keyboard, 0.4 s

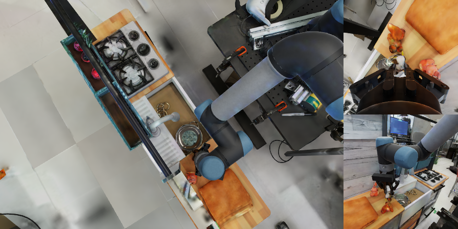R 121 1244 9, -3 99 13, -28 12 -95, 23. Camera 1411, 0 99 15, 100 0 0

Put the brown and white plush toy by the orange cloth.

> d14 f11 s32 q5 x23
